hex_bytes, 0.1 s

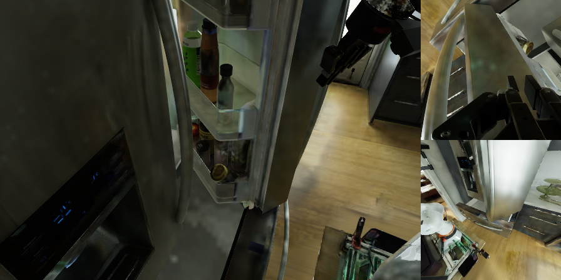R 244 333 553, -29 94 17, -80 -15 -58, 16. Camera 1066, 0 68 74, 100 0 0

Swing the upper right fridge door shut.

80374A83678E7DA758D0A
